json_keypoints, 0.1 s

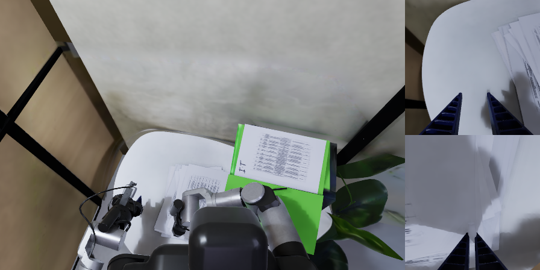R 234 144 21, -8 20 -98, -96 23 13, 9. L 344 311 159, 73 -16 -67, -34 -93 -16, 35. Camera -12 19 1306, 50 0 -87, 0 -100 -1
{"right": {"points": [244.3, 120.5, 138.0, 248.2, 140.8, 18.9, 220.2, 147.4, 22.7]}, "left": {"points": [256.8, 329.5, 239.4, 334.5, 285.1, 154.8, 353.6, 336.4, 163.5]}}

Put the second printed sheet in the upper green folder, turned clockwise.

{"right": {"points": [245.7, 123.8, 156.6, 248.8, 143.1, 37.8, 229.5, 147.8, 39.7]}, "left": {"points": [256.8, 329.5, 239.4, 334.3, 284.5, 154.8, 353.7, 336.7, 163.6]}}
